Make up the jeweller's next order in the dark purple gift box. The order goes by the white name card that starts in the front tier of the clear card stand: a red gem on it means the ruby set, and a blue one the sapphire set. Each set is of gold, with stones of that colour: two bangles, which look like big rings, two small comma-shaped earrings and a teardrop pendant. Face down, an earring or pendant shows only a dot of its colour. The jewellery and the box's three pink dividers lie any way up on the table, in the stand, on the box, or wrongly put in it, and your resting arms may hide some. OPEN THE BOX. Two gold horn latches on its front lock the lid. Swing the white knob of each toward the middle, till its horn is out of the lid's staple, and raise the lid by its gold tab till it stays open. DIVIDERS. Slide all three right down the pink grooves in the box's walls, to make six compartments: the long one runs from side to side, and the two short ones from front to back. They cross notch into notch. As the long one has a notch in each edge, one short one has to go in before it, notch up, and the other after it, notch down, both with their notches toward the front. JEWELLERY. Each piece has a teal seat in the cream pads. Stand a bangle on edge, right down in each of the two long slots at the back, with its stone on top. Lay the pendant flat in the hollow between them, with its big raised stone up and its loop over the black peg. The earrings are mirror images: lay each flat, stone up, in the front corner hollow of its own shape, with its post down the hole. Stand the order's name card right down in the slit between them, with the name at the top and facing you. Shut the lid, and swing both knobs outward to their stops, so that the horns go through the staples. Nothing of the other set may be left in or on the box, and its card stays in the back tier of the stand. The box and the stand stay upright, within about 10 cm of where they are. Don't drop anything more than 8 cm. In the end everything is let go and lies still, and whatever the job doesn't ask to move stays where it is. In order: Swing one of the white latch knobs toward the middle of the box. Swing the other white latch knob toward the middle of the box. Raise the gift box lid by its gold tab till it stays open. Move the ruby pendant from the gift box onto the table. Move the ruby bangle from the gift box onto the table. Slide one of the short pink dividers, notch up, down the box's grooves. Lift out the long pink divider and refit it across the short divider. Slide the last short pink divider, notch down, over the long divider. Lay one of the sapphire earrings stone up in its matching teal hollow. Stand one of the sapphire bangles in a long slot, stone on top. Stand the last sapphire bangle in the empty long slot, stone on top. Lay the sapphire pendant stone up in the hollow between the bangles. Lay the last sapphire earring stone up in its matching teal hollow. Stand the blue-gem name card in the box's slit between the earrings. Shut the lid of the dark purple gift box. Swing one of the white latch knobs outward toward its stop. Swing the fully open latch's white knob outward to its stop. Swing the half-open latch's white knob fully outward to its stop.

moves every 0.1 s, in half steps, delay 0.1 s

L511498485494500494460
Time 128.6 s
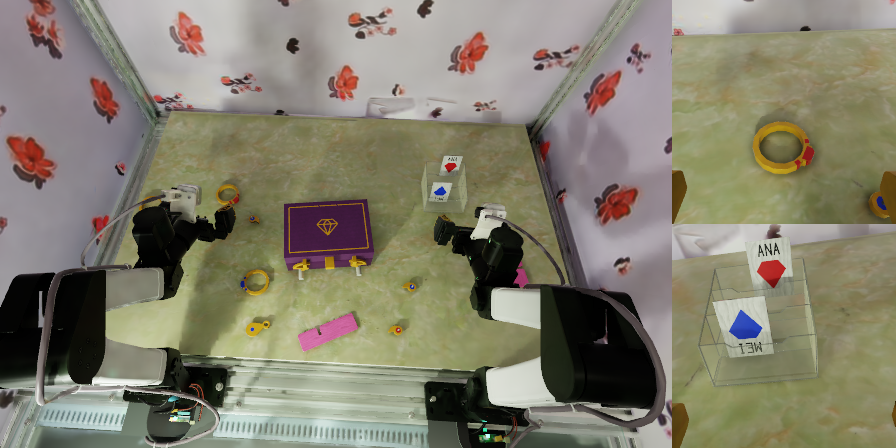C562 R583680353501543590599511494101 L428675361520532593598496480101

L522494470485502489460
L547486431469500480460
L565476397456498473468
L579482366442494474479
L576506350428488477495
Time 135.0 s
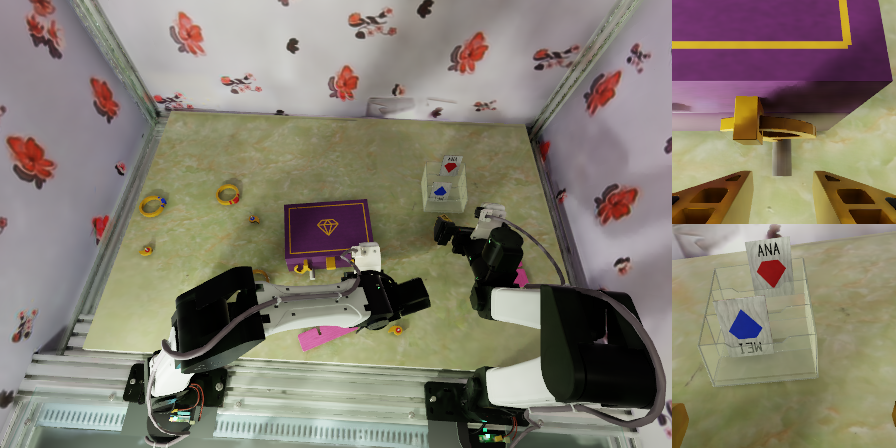C562 R583680353501543590599511494101 L517690323496573569600498508030

L489538509494502504500
L490532503494502504500
L490530503494502504500
L472530502494502504500
L456532499494502504500
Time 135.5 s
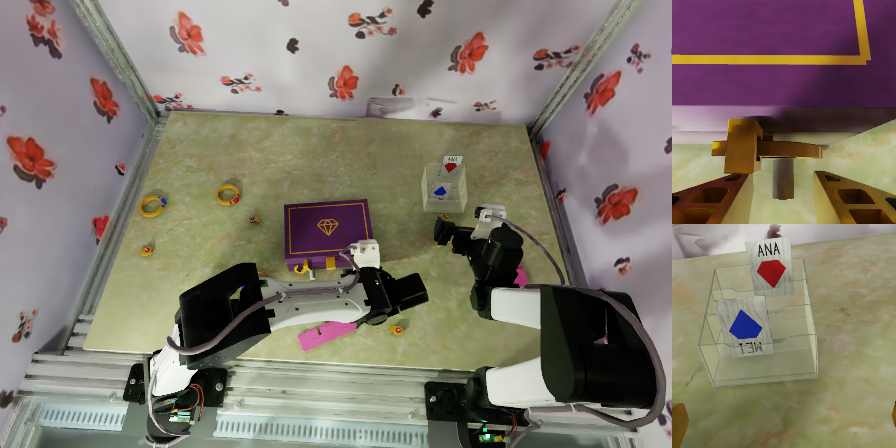C562 R583680353501543590599511494101 L517692325495573569600498508030

L442524498494502502500
L444500500
L438498498
L434496499494498506500
L454496501494498504500
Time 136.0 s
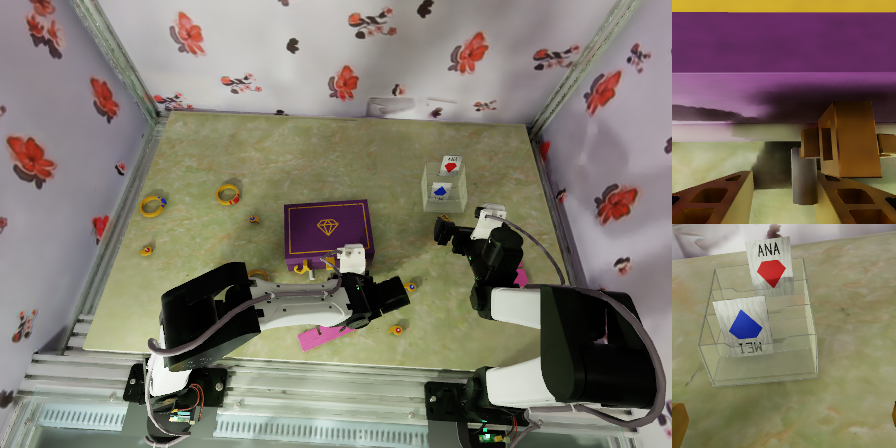C562 R583680353501543590599511494101 L509695324497573569600498507030

L468496502
L468496500496498504500
L468496500496498504500
L469488492496498504500
L473480484494500506500
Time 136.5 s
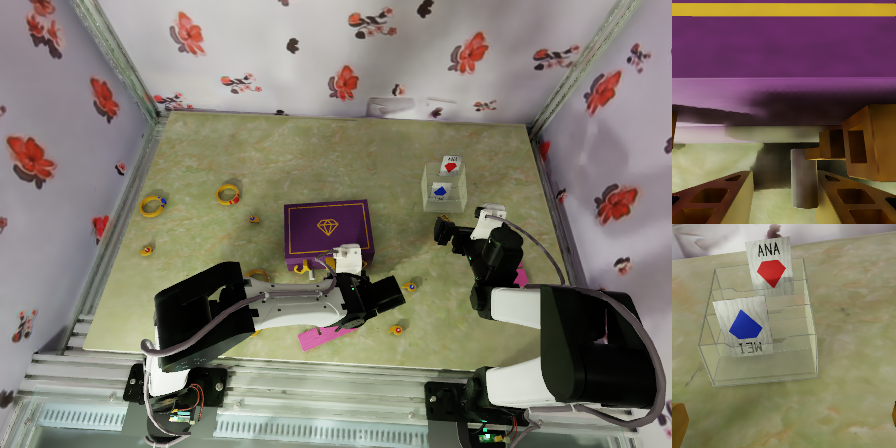C562 R583680353501543590599511494101 L508695324498573569600497506030

L474464470496500506500
L475448456497500508500
L469434458501498508509
L465430464503498510509
L459420485511496507505
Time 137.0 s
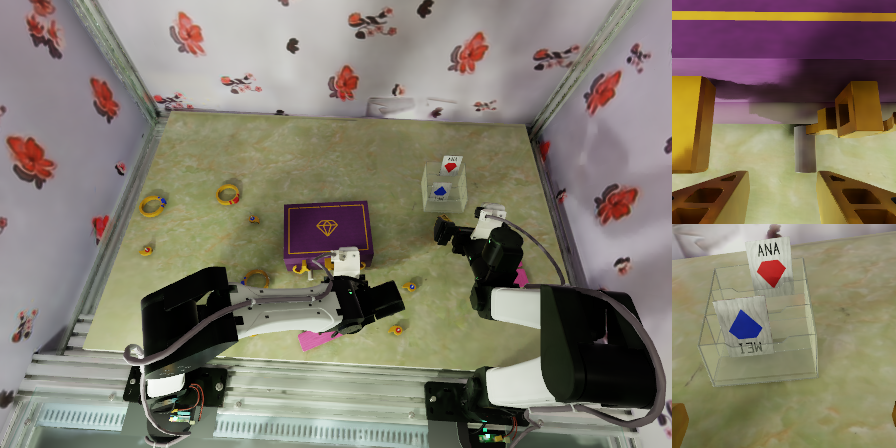C562 R583680353501543590599511494101 L507691319498574567600498505036

L458410501516496503500
L466414504518496501500
L470428504516498501500
L476458502512498503500
L482476499508498503500
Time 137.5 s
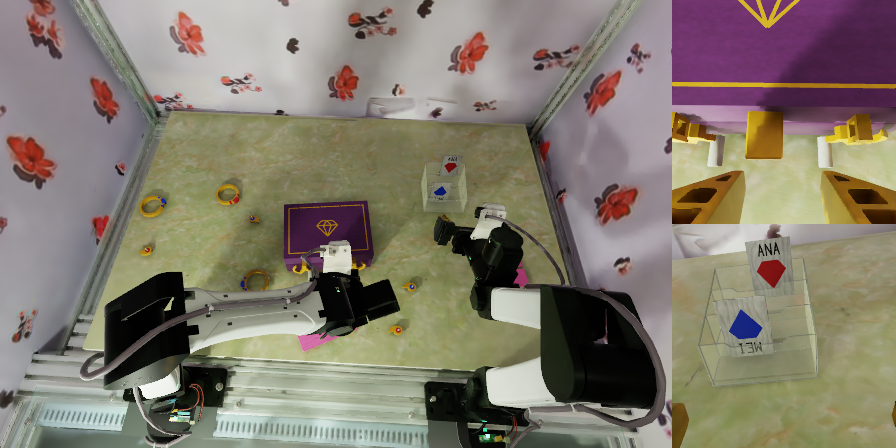C562 R583680353501543590599511494101 L502678319496570571600498507039

L488482497506500504500
L488484497506500502500
L490484497506500502500
L492484497506500502500
L496482498
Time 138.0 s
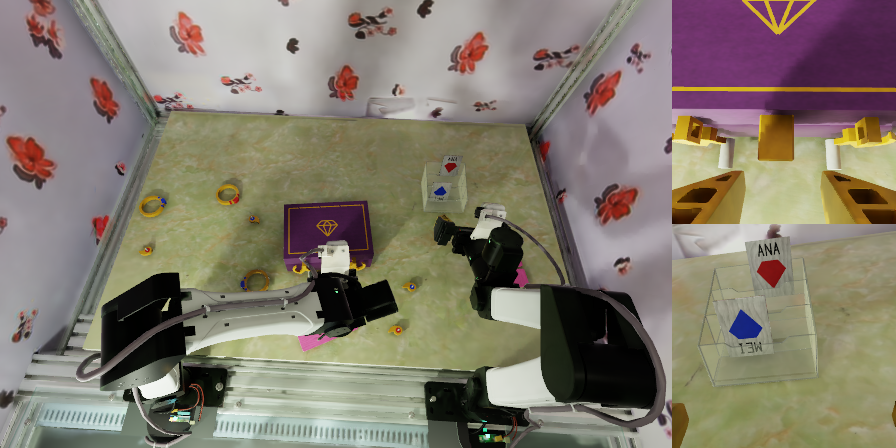C562 R583680353501543590599511494101 L500678319495569572600500507039

L496488500
L496494500
hold
hold
hold
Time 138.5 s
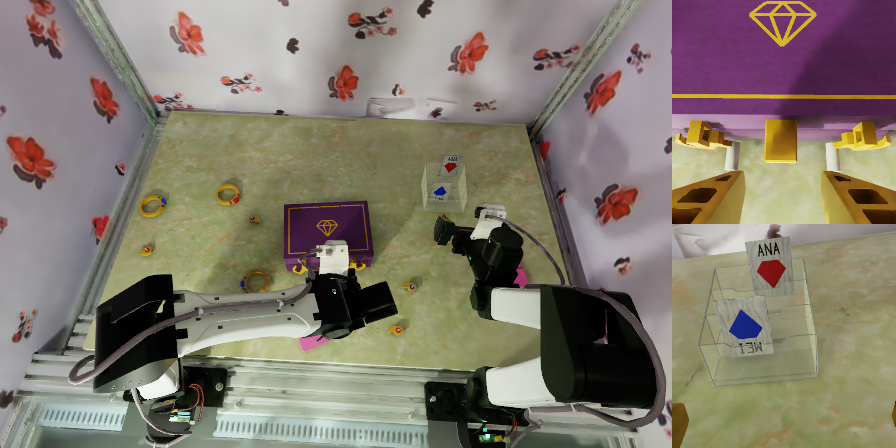C562 R583680353501543590599511494101 L500675319495568573600500507039

hold
L498506506
L497512514
L496524526
L501532536500500496500
L507530540500502494500
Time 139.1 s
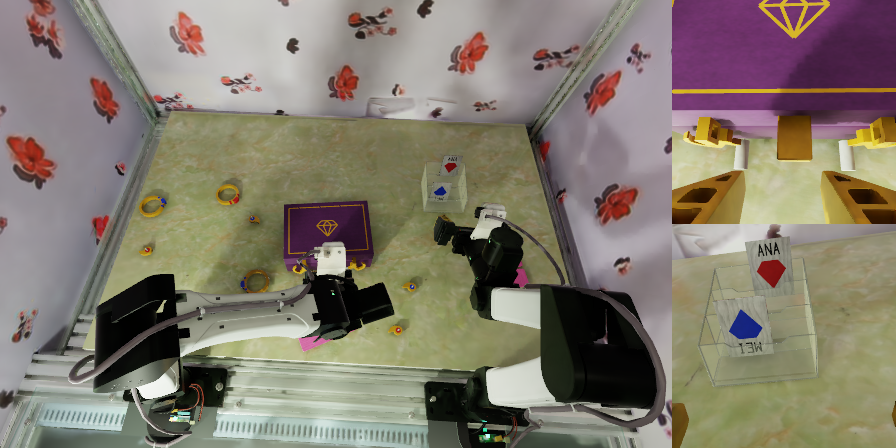C562 R583680353501543590599511494101 L497678319493568573600503507039

L514526535499504492500
L516522531499502492500
L516522529499500490500
L516522529499498490500
L516524529499498490500
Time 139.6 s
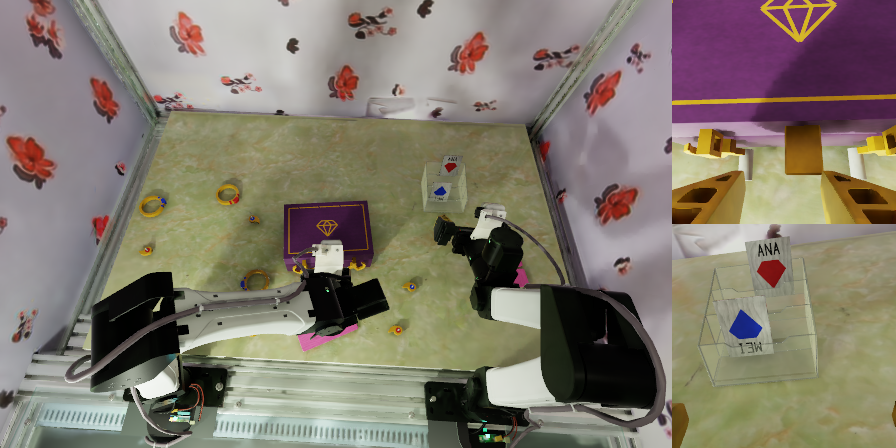C562 R583680353501543590599511494101 L497679320494568573600504505039

L516522529499496490495
L516522527499496490495
L514522527499496492495
L512522527499496492495
L510522527500496494495
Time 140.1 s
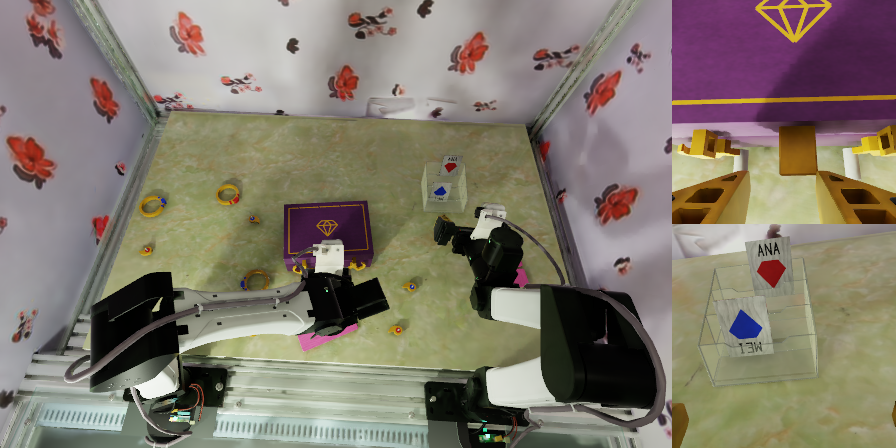C562 R583680353501543590599511494101 L498679320495568573600502505032

L508522528500496494495
L506522528500496496495
L506522528500496496495
L504522528500496498495
L502522528500496498495
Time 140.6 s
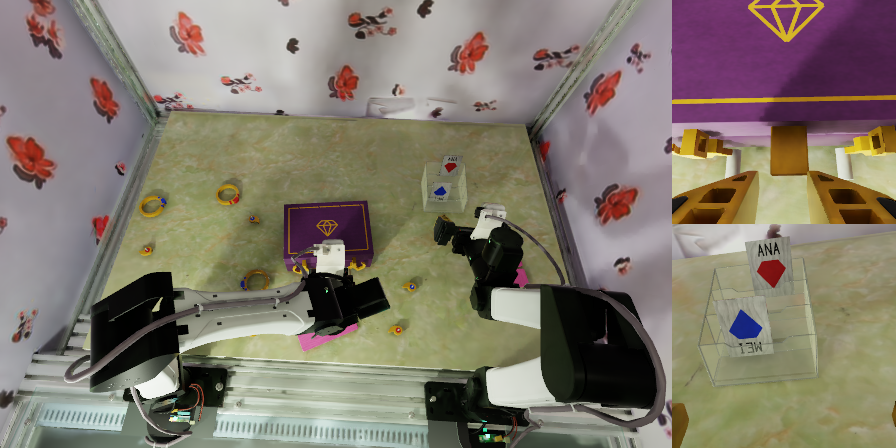C562 R583680353501543590599511494101 L499679320497568573600500504023

L500522526500496500495
L498522526500496500495
L496522526500494500495
L496522526500494500495
L498522526500494500495
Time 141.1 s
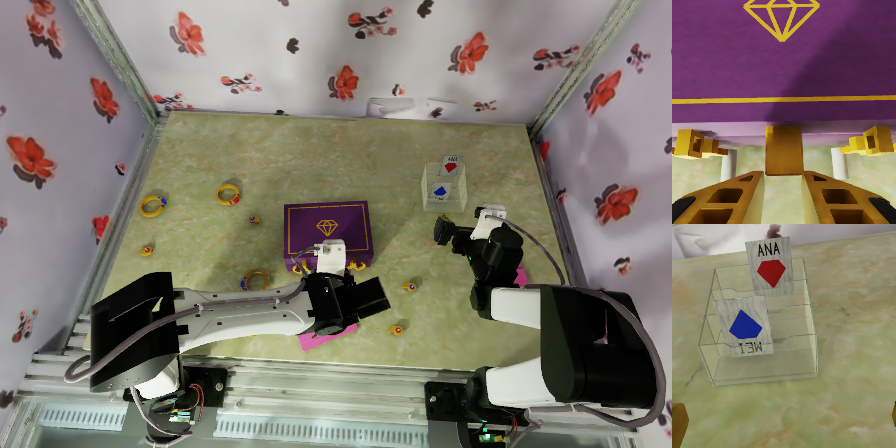C562 R583680353501543590599511494101 L499679320498568573600499504019

L496522526500494502508
L496522526
L496516528
L496512528
L496498530
L496484534502494500500
L497460542504494500500
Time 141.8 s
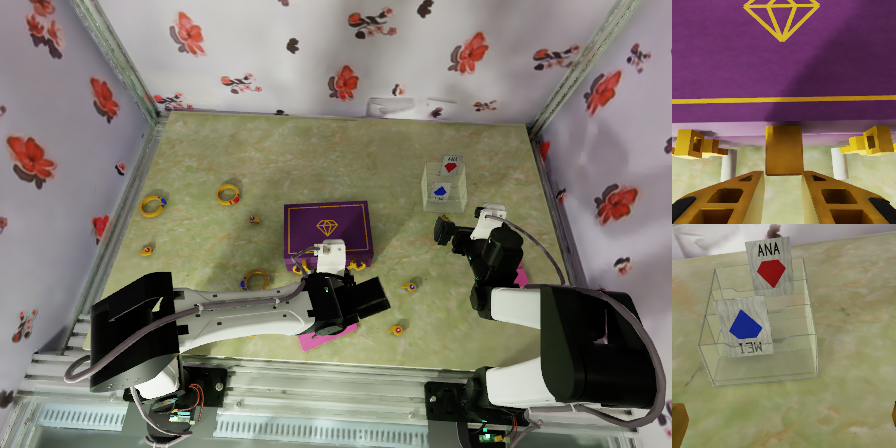C562 R583680353501543590599511494101 L499679320498568573600499504019

L497438548506494500500
L495410565510494499500
L495392571512496499500
L499390572512502501500
L499392578510504503500
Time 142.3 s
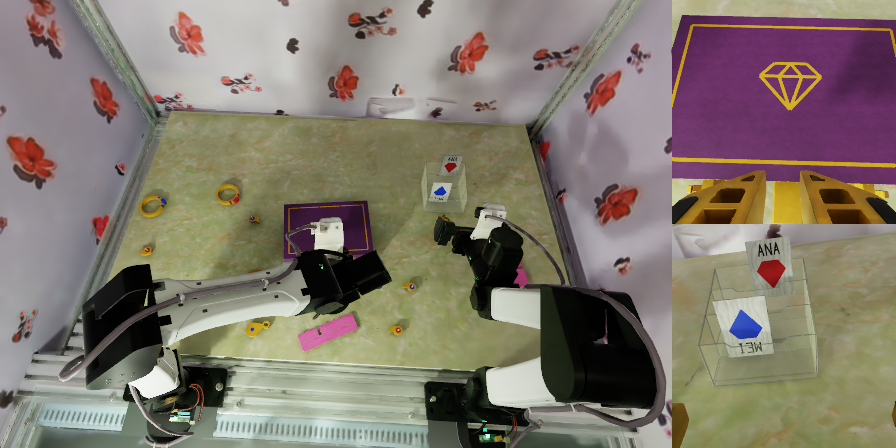C562 R583680353501543590599511494101 L498667329496566575600497508017

L494406591510504505500
L495414599510504505500
L497430606508506505500
L502442612508508505500
L508468620506508506500
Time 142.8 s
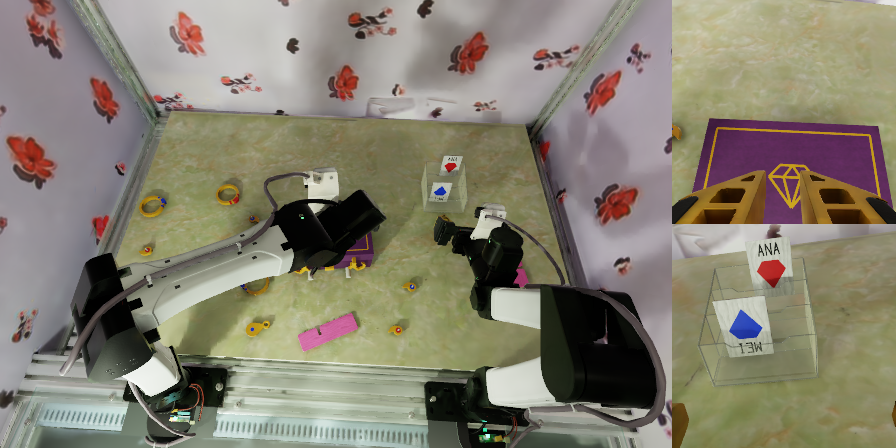C562 R583680353501543590599511494101 L495648346494560580599497510017

L517492625504510506500
L527510626504512500500
L533514626506514496500
L536514616507514491500
L540514609509514489500
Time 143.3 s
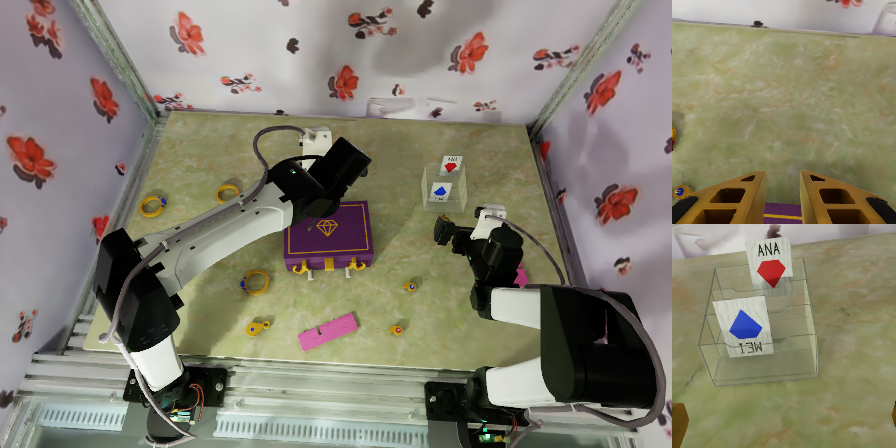C562 R583680353501543590599511494101 L490647366488558581599504512017

L541514593509514489500
L540516581507512487500
L539512565507512487500
L538506557507510487500
L535504546507510487500
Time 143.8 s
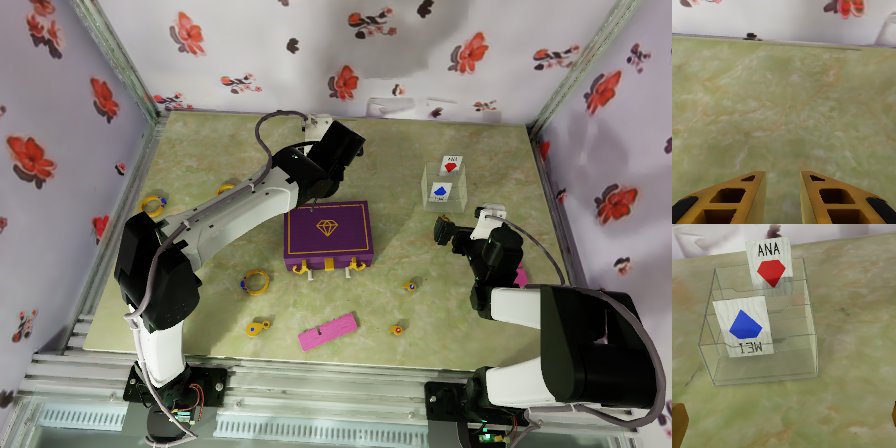C562 R583680353501543590599511494101 L491650377489557581599505510017

L535500542507510487500
L533502536505508488528
L531504536505508488528
L531504536505508488514
L530504534505508488500
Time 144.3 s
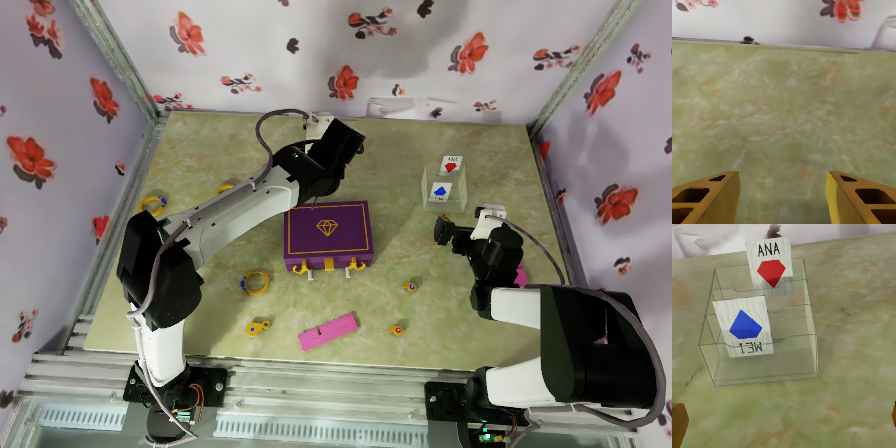C562 R583680353501543590599511494101 L492650378490556582599504509044

L526504530505506490500
L521498521505506492500
L520484501504504494500
L517476483504504496500
L511466457
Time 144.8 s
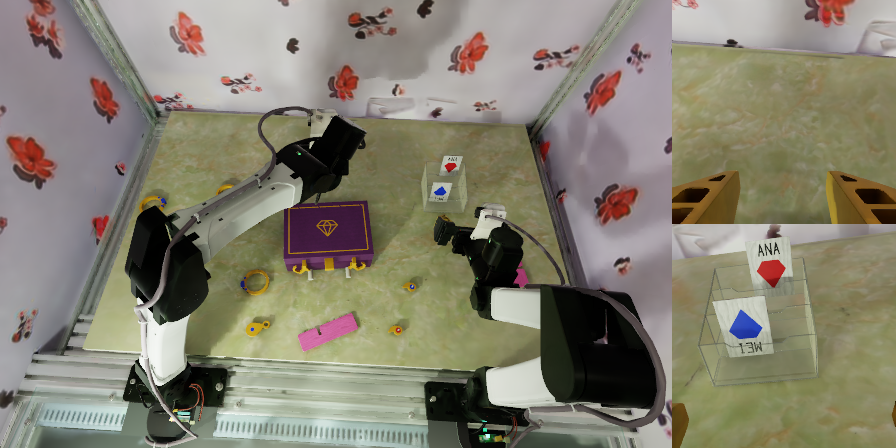C562 R583680353501543590599511494101 L495651382495556583600500506044

L505458435
L505454405494500498500
L494452382488498499500
L480460359480494501500
L471472346472492504500
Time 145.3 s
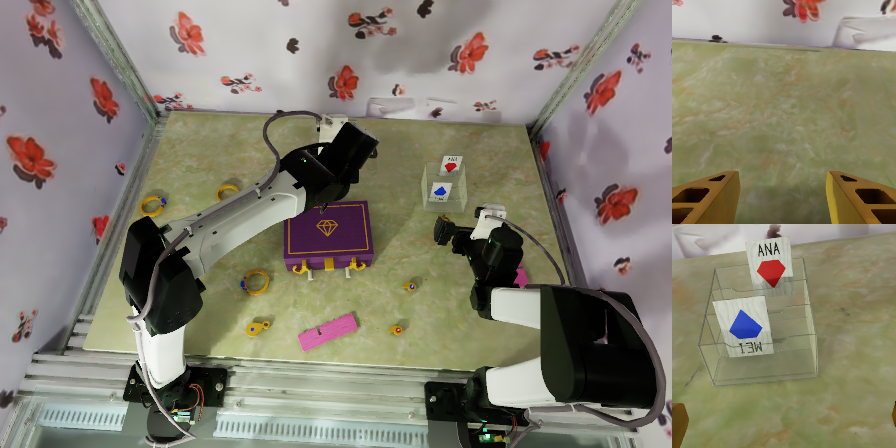C562 R583680353501543590599511494101 L501645372501557582600497502044

L466502354470490506500
L463522368470490508500
L461556372467490508500
L461584368463492509500
L466598362460492507500
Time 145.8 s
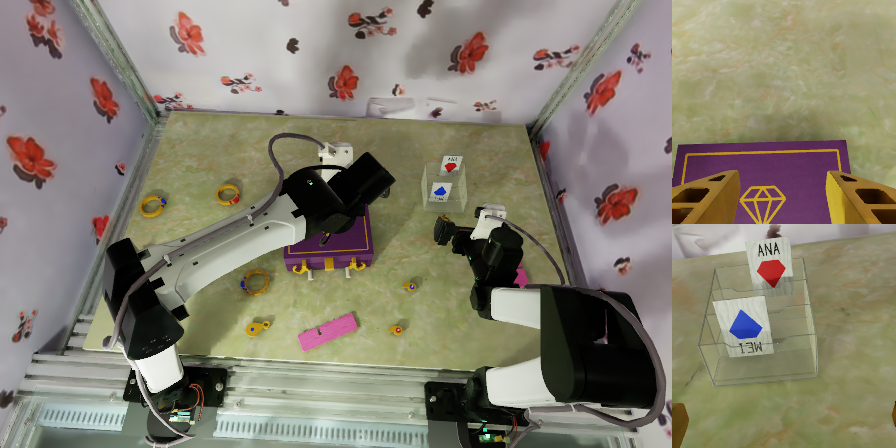C562 R583680353501543590599511494101 L502648350501569572600497503044

L470596364462492503500
L470568390470492500500
L468542414478492500500
L468512446488492501500
L467496462492492503500
